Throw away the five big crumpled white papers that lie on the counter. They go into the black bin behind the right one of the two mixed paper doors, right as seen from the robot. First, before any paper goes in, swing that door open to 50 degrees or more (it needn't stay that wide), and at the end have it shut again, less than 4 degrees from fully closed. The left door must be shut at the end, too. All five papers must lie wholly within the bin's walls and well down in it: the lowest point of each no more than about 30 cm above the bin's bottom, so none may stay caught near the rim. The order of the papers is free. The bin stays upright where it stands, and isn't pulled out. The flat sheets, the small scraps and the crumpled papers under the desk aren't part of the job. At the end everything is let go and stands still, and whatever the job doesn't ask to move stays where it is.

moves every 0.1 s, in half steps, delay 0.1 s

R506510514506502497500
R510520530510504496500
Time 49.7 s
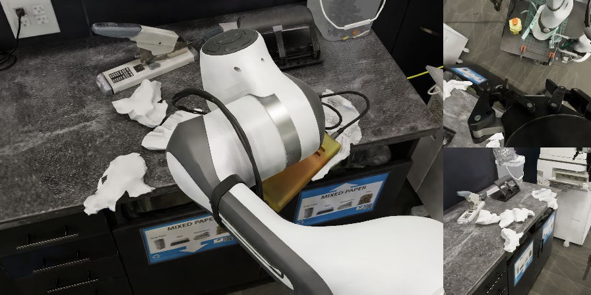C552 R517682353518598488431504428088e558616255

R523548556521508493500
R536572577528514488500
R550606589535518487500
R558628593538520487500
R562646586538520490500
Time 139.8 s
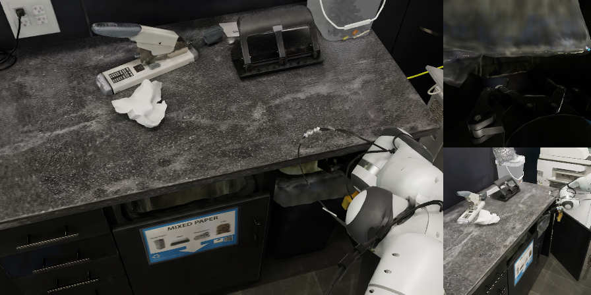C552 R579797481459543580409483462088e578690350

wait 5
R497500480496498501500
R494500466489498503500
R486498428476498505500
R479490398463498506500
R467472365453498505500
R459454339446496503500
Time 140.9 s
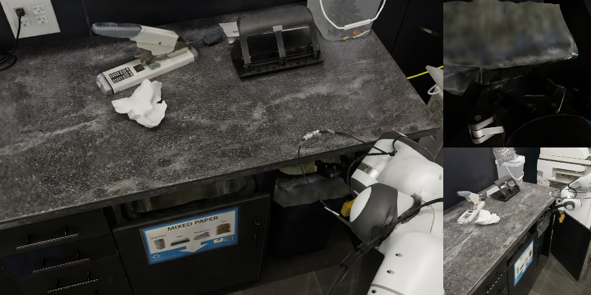C552 R577800472458551575409475467088e578681348

R447430325445496502500
R439412317445496499500
R425390325450498496500
R415376335455498495500
R401364361460500492500
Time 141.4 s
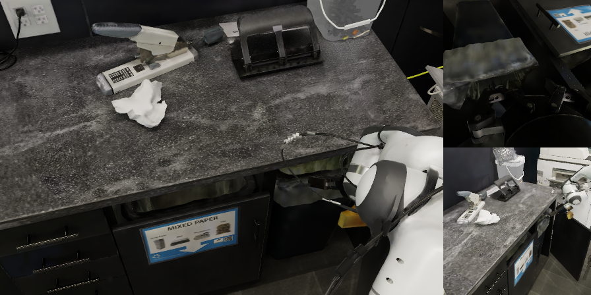C552 R567791449457568559410464475088e574658343

R393356381465500490500
R383354411472500489500
R376352435477502489500
R369358459483502489500
R367364476489504489500
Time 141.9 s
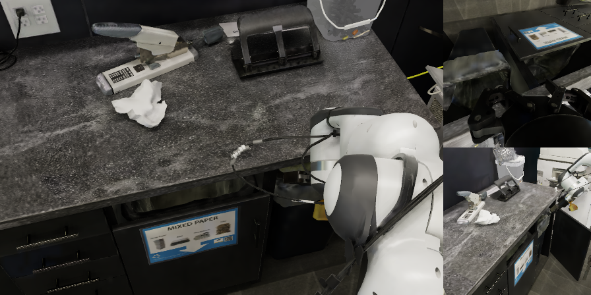C552 R543766433461580545408464484088e555632329

R363376494493504490500
R360386509496504490500
R359400521498504490500
R358410531500506492500
R359426541503506491500
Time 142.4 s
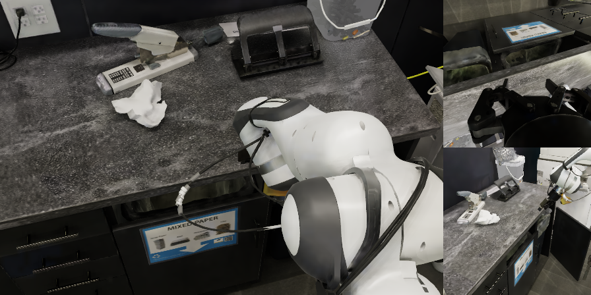C552 R518748434466584543406469487088e542624320

R358434551506506491500
R352446562507508493500
R347454574510508493500
R340470584511508491500
R336486594514508491500
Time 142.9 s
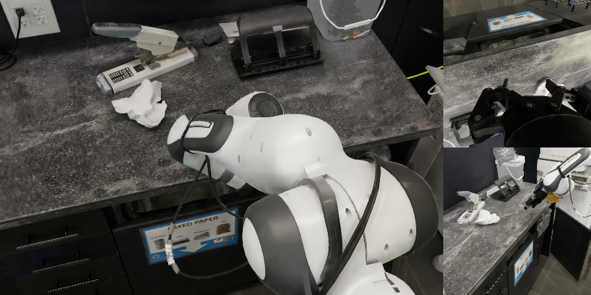C552 R488737441473584547404474490088e528625319

R341504602517508491500
R346516609518508490500
R368528606521508490500
R387534605521508490500
R415534590521506490500
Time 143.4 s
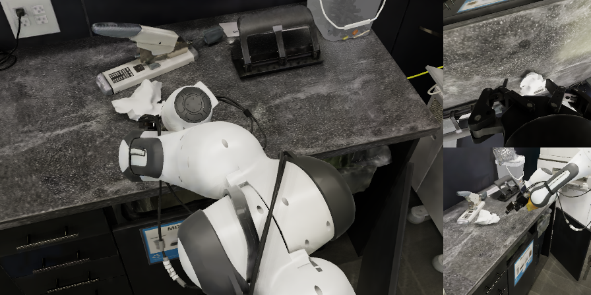C552 R464739452478581554403478493088e511634324

R434530579520504491500
R455516560515500493500
R469502543510498496500
R476492530507498496500
R479486521506498497500
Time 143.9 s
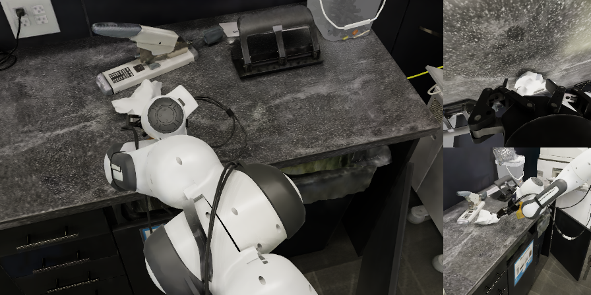C552 R457745462482578561402482495088e500646328

R479486516
R477488512
R480494509
R487500504
R494502503
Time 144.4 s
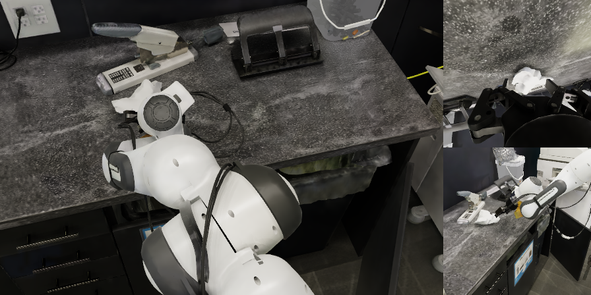C552 R455743463482576562402482494088e499647328

hold
hold
hold
R501500496
R501500496
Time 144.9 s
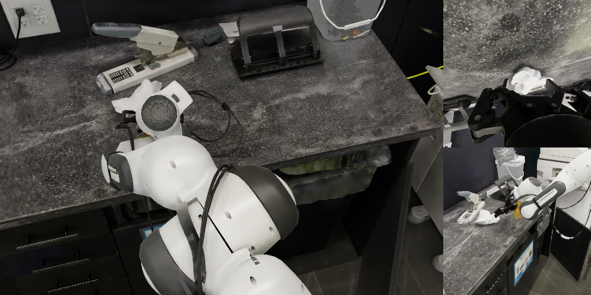C552 R454743464483576562402483494088e498648329

R501500496
R500498497
hold
hold
hold
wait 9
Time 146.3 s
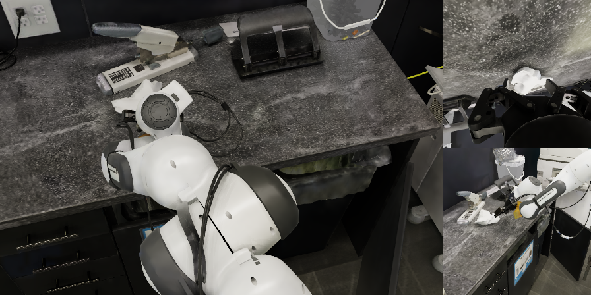C552 R454743464483577562402483494088e499648329

R501502496
R500514506499498501495
R497524514499498501495
R493540530500498500491
R492550545501498499495
R486558557503496497490
R485562561504496499495
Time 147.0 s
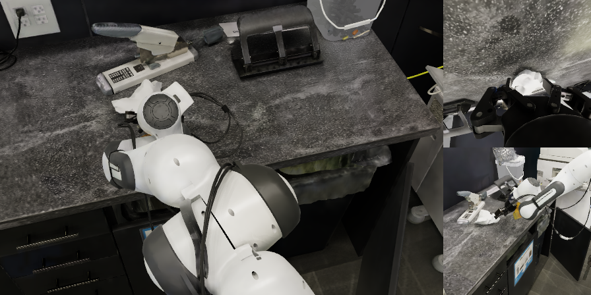C552 R454747466482578560402482495077e499651331

R484556557504496499500
R485548550504496499500
R486534540504496499500
R488526533
R489518526
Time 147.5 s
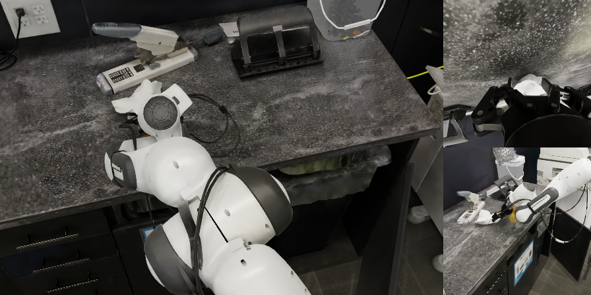C552 R453754471482577561402482494073e498658336

R492516520
R495514517
R495514514
R496514513503498500460
R496516513503498500460
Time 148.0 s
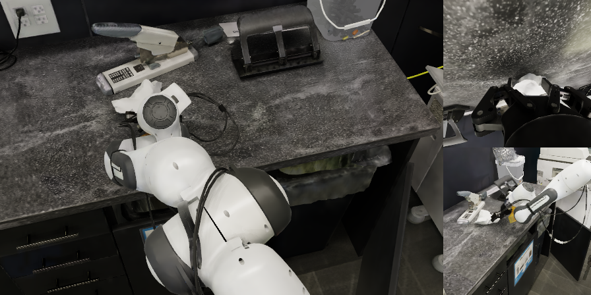C552 R452754472482577561402482494071e498660337

R497514511501498499460
R496510510503498500460
R497504506503498500460
R497500503501500501460
R499498501501500501463
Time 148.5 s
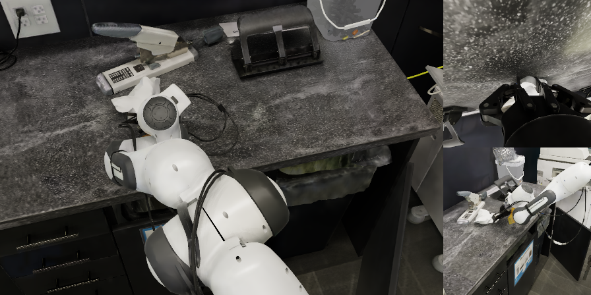C552 R452756474482577561402483493037e497662338

R500498500500500500463
R501498499500500500463
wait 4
R503490497
R501480496
R501464496
R503448494
R504444490
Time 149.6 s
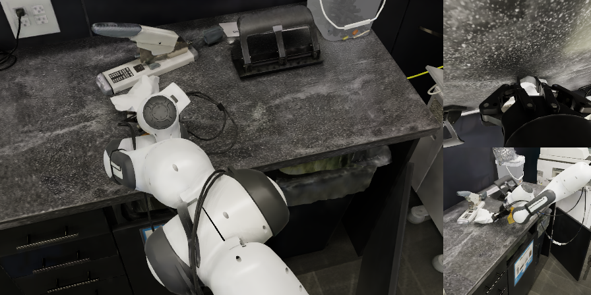C552 R451754475481576562402482492037e498662338

R505446486
R507464482
R508480477494500497490
R510492476494500497490
R510498476493500496490
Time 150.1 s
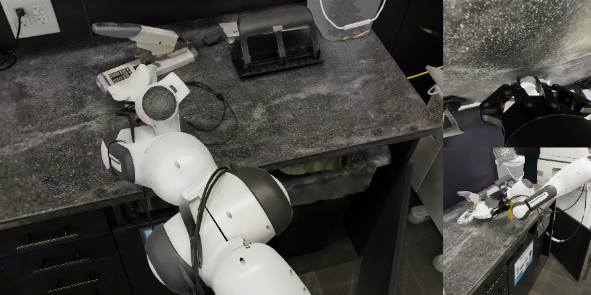C552 R451747476480575563402481492037e498659336

R510500476494500497490
R508498477494500497490
R508496480
R505494486
R504496490
